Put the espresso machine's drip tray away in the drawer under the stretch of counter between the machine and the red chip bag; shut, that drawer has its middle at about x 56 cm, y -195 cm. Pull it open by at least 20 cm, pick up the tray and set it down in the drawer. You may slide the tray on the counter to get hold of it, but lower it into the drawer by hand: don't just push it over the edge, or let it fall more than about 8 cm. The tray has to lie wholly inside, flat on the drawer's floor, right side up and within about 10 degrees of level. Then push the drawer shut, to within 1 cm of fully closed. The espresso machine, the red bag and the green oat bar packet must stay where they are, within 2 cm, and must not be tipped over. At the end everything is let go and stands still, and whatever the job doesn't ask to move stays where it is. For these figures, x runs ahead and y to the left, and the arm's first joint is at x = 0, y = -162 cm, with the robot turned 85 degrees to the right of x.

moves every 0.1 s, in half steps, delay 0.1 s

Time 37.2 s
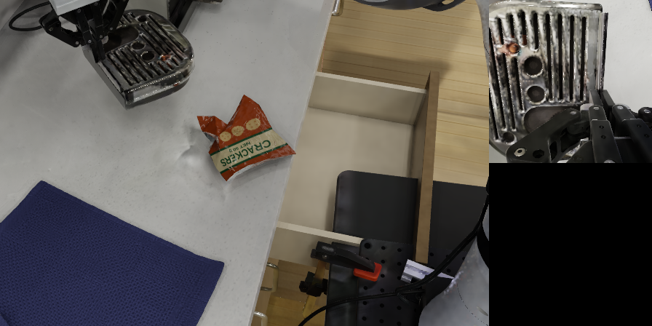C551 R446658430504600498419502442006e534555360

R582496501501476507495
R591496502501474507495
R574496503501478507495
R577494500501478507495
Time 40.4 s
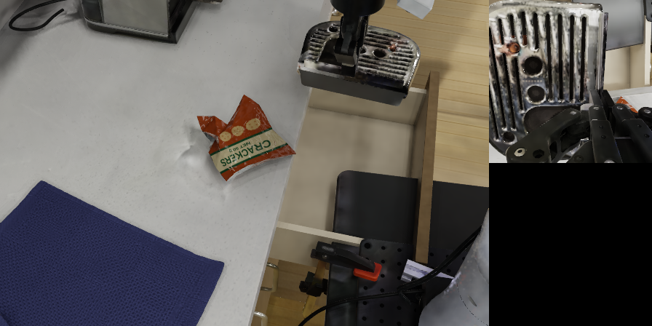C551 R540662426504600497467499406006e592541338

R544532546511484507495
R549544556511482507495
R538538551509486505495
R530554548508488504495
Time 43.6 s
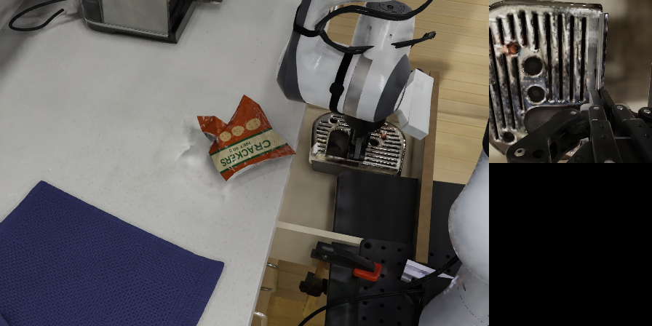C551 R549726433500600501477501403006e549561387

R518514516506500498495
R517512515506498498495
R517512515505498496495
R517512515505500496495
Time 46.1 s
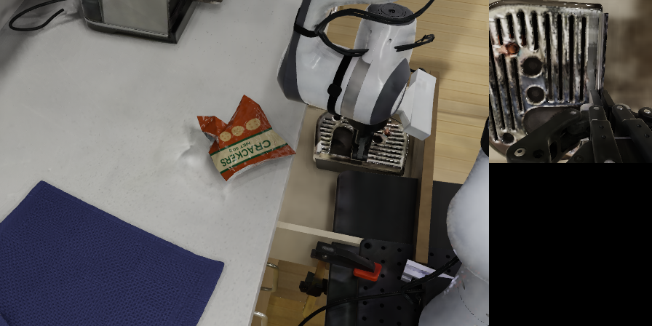C551 R552728436501600504478504403007e550564390

R499484496500500500521
R498476501501500502511
R498450507
R498426507
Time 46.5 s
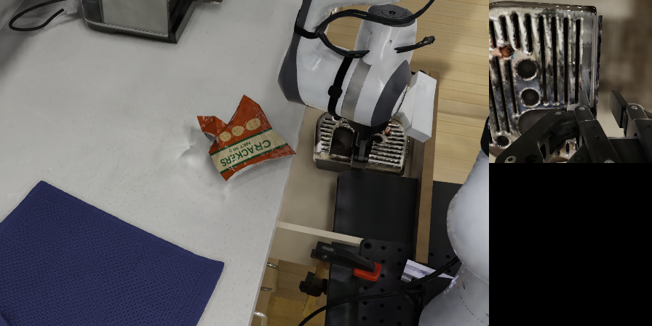C551 R552728435501600503478503403029e549563389

R516392513499500496490
R513398507499502496490
R527380505497504492492
R554378503491506489486
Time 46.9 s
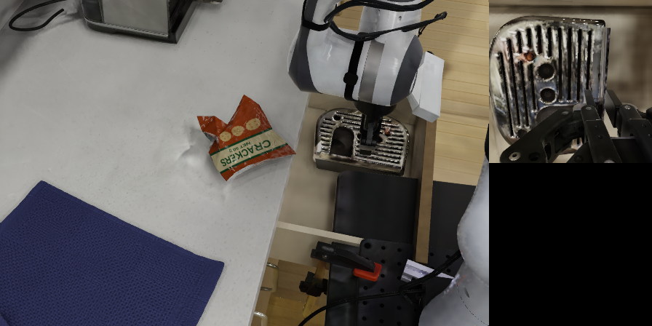C551 R556719438505600502478503402018e548558381

R580374508486508483486
R589398506488508484485
R587424503489508486495
R582446504490508487500
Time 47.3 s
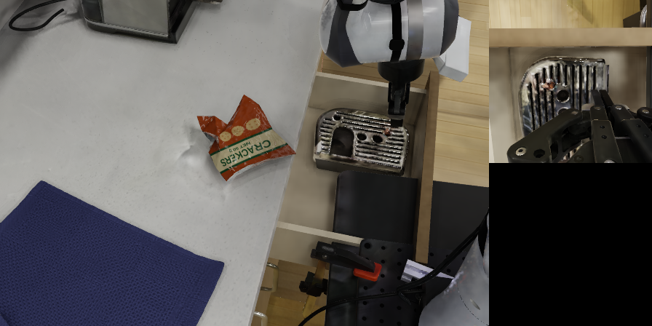C551 R569705440515599495476498403002e550551371

R556464507494506489500
R556476512494504489500
R562484514493504488500
R579490516493504485500
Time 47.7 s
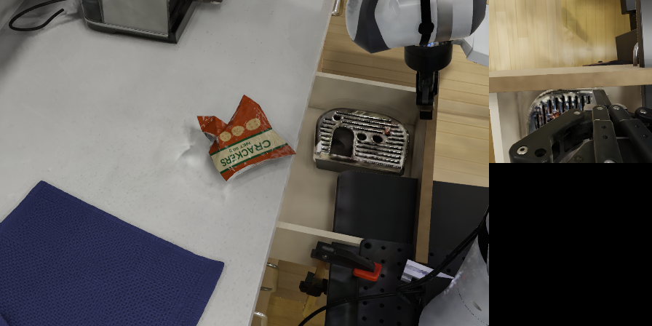C551 R580701439519598489473495404000e553549370

R570492518494502487500
R560516518496502488500
R546532520497498490500
R536544520495498491500
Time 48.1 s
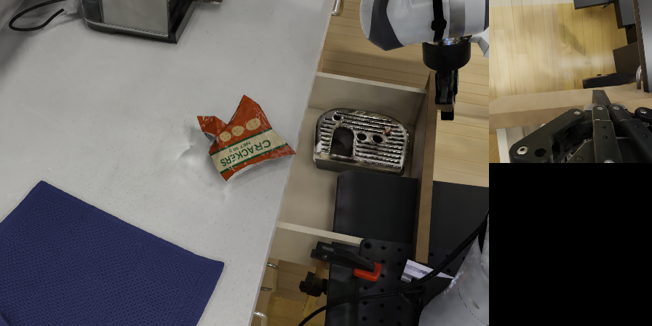C551 R590702439524596485470493405000e552552374

R529546523499496493500
R521536527501496494500
R512532528505496496500
R504526528504496499500
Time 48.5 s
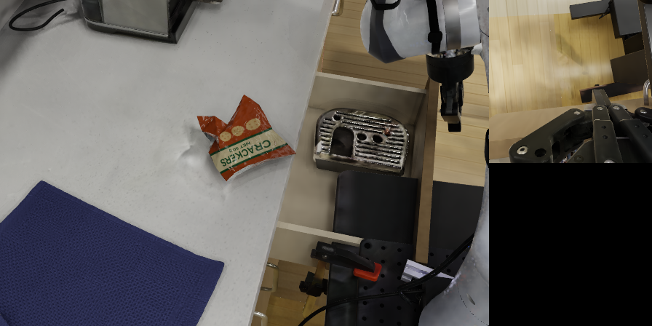C551 R594709438528594481469490405000e549557381

R500522528506496501500
R498518527506496501500
R498516527507496502500
R498514527507496502500
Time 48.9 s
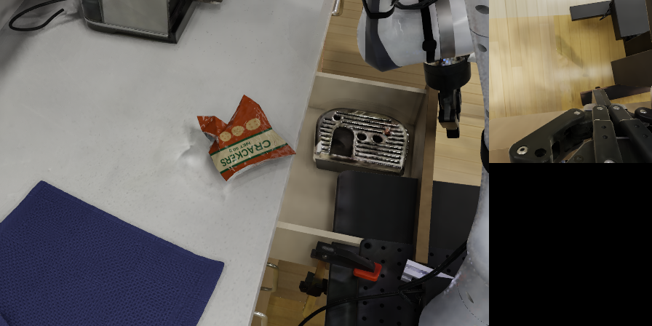C551 R594713438528594481469490405000e547560384

R498514527507496502500
R498510527507496502500
R498504527507496502500
R497500525506498501500
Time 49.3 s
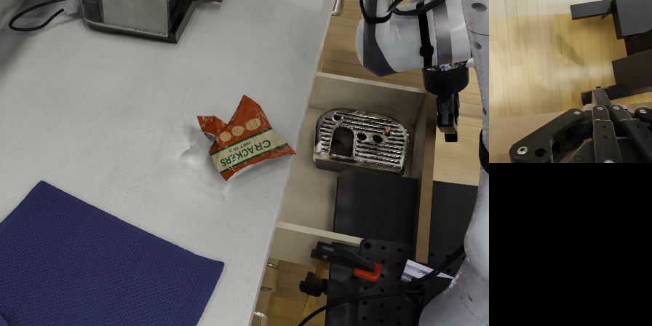C551 R594716438528594481469490405000e547562386

R497496525507498502500
R497494525507498502500
R496494521506498501500
R497496512
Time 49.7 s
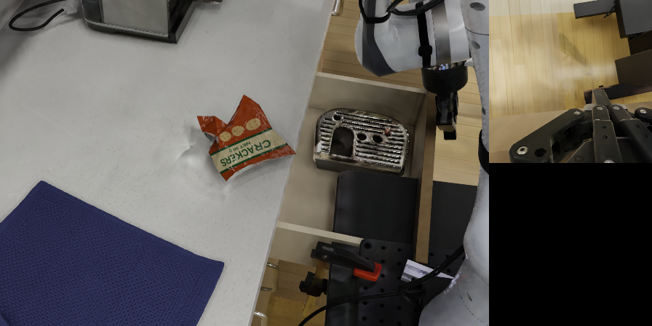C551 R594716440528594483470492405000e547562387

R499498506
hold
hold
hold
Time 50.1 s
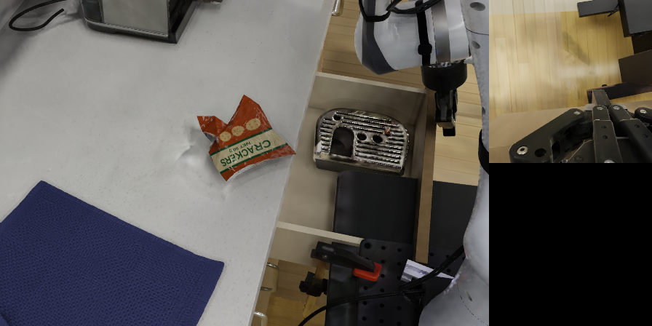C551 R594716442528595484470493405000e547562387

hold
R490500500500500503500
R481502502501500504500
R472502504501500507500
R469500506502500509500
R468498508501500512500
R466496509503502513500
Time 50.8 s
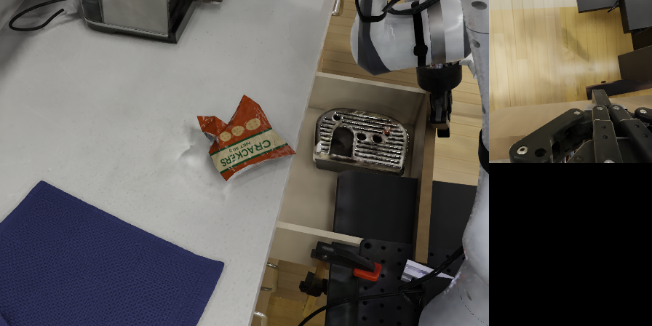C551 R592717442527595484471492405000e547562387

R453496512500506523500
R439494513499508531500
R423492515496512544500
R413488515494514551500
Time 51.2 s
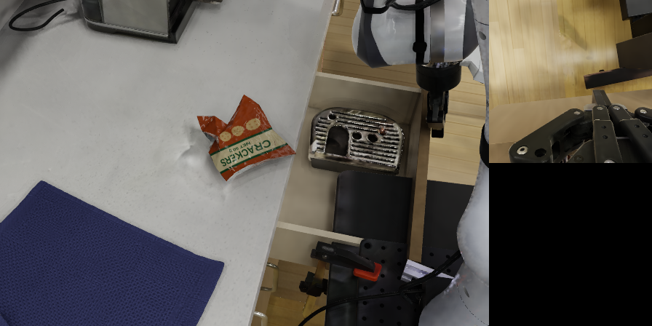C551 R589718443520597485469491405000e551562388

R500500500500500500500
R500500500500500500500
R506500495499498493500
R499502493
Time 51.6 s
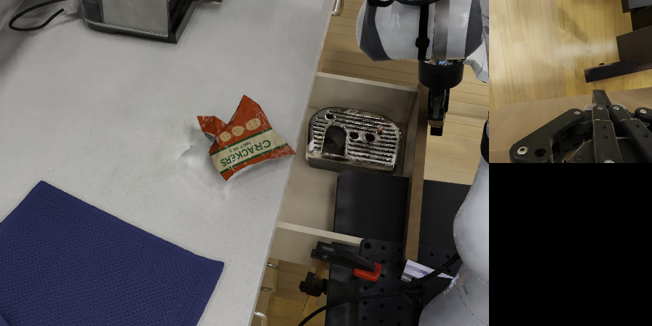C551 R589718444516598485469491406000e553561389

R499502493
R501502492
R501502492
R495496494498502501500
R489492496498504507500
R482488499497506515500
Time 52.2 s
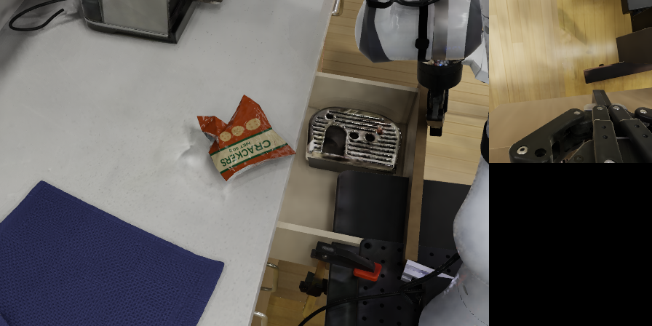C551 R588718444516597485469490405000e553561389

R476484501496508521500
R468482505495510527500
R459480507495510532500
R447480511494510535500
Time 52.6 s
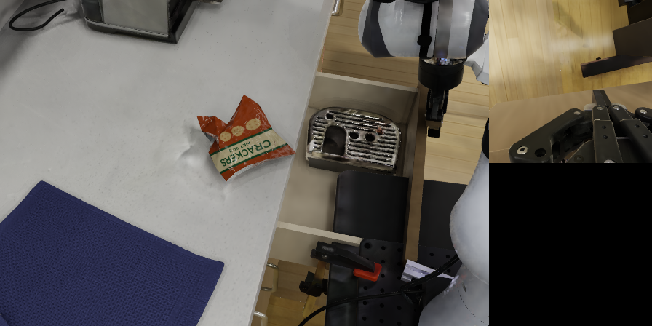C551 R587718444509598483466487407000e557561390

R437482514494508538500
R420482518495508542500
R405484519495508545500
R394486520494510548500
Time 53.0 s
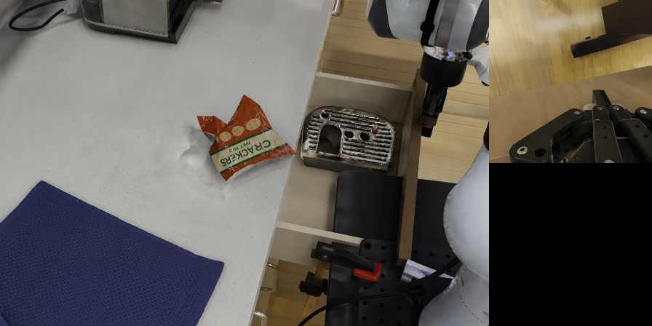C551 R581718444494598480463479409000e563560391

R385486522494510551500
R382496522494506551500
R384508521494504551500
R387526521493500546500
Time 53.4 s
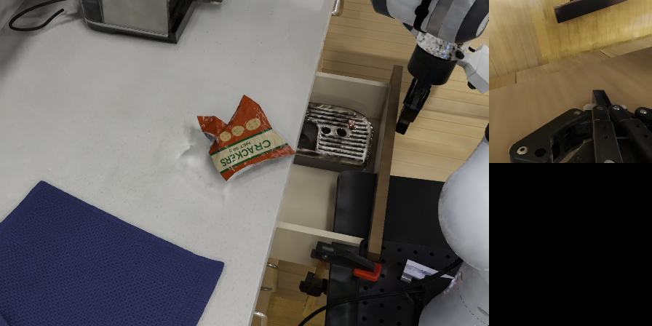C551 R570718446475595480463471411000e566561393

R389542521492496545500
R410540518493494536500
R411550519494494535500
R411554522494492535500
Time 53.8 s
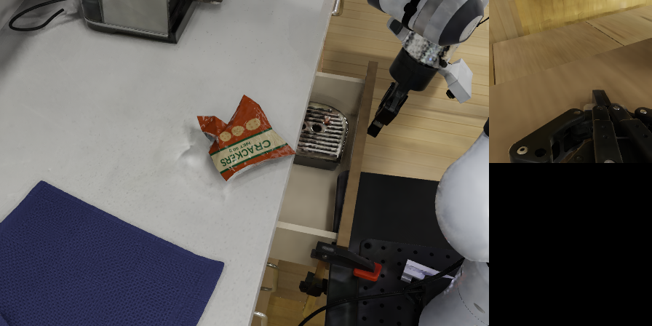C551 R558722448460589477470463412000e569566398

R421546522495494532500
R413548525496494534500
R407550528497494535500
R417540525498496530500
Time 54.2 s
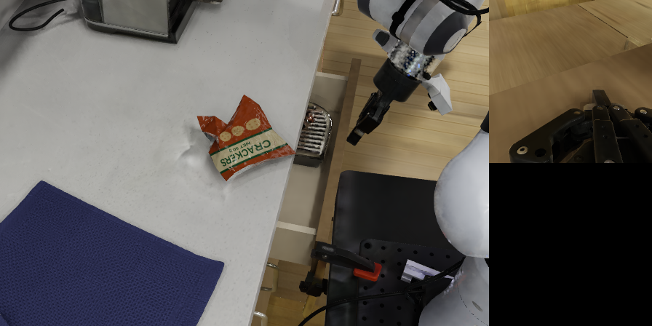C551 R548730449450582473478458412000e570575405

R411538527499498531500
R406536529498500532500
R398528532499504534500
R392522534499508534500
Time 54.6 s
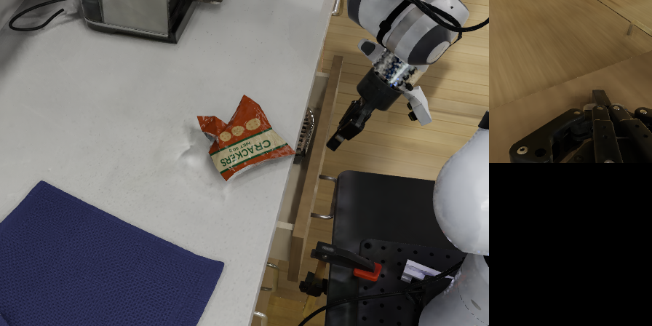C551 R540735451444578472482455413000e570582409

R401516533499508531500
R411510529501508527500
R429504526502506522500
R441500522502504519500
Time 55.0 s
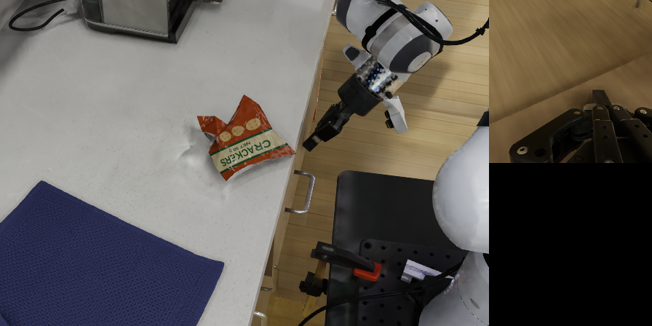C551 R529739454436572473483453414000e571588412

R449496520501502514500
R451494518503500513500
R451494518501500512500
R449494520501502512500
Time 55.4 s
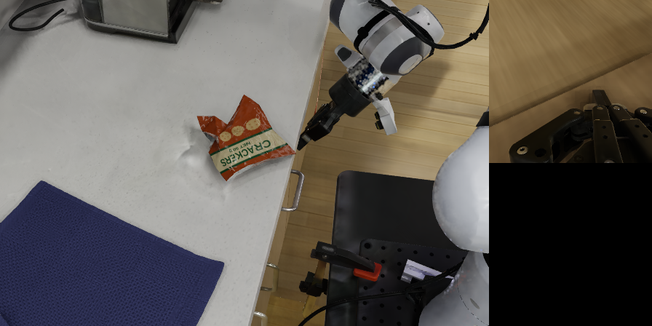C551 R524739455434570474484452414000e570590413

R446494519500502510500
R445494521502502509500
R474490513501502507514
R502488506501502507505
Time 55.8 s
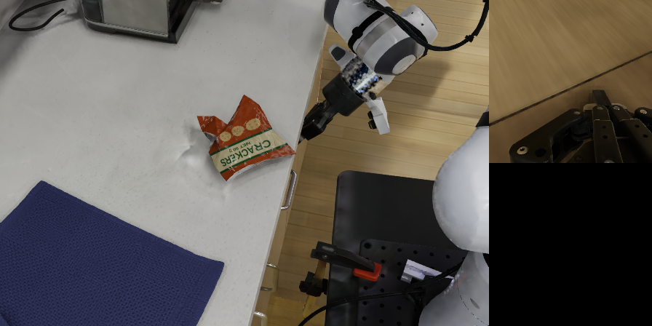C551 R521739456433569474485453413002e570591413

R536482497499502506512
R561476490
R572470481499500506507
R586442473500498497526
